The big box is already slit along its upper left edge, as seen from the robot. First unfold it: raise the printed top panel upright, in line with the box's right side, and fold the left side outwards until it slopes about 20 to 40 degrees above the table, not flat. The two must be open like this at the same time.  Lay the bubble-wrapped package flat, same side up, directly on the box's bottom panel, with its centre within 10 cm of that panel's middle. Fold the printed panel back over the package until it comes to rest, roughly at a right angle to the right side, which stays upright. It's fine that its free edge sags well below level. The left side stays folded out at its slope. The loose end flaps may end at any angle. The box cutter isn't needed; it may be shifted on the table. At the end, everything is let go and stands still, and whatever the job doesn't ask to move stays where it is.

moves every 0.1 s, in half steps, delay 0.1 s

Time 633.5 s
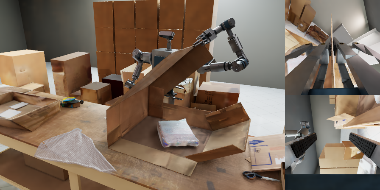C521 R589661686584503445497600501092e477682800 L583547608430527434441427533004e683583638

Re541512519 L518518490503500506500
L516516491501500504500
L515516492501500504500
L516518491503500506500
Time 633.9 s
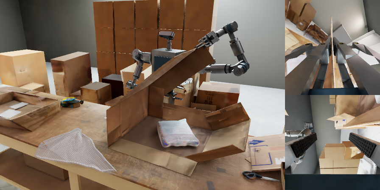C521 R589661686584503445497600501092e481683801 L587551606429526435444424531004e686592640

Re532506514 L516520491503502506500
Re532506514 L515520492503502506500
L515520492
L515520492501500504500
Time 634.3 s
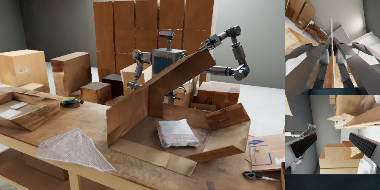C521 R589661686584503445497600501092e484684802 L590555604428525436446421530004e688599641

L515518492503500506500
L515518492503500506500
L515520492503500506500
Re517502507 L515520492503500506500
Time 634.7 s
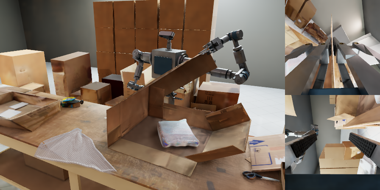C521 R589661686584503445497600501092e485684803 L593560602427523436449419529004e691607644

Re517502507 L513520494503500506500
L513520494503500506500
L515520492503500506500
L515520492503500506500
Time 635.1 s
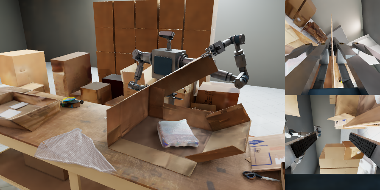C521 R589661686584503445497600501092e486684803 L596565601426522437452417528004e693615647

L513520494503500506500
L512520492503500506500
L512520492503500506500
L512520495503500506500e514530533
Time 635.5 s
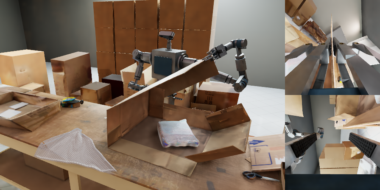C521 R589661686584503445497600501092e486684803 L599570599425520437455414526004e694623652

L513520494503500506500e515530538
L512524492504498504500
L510522493503498506500
L513522494503500506500
